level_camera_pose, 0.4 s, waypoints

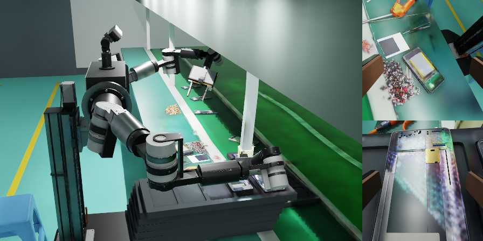R 205 676 1278, -21 64 74, 97 7 22, 74. L 78 599 2016, -33 71 -62, -94 -24 23, 74. Camera 878, 0 34 94, 100 0 0
R551669569479564574597507522074 L519650754467571438406476523074

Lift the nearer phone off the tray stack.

R552670570478564574597508523074
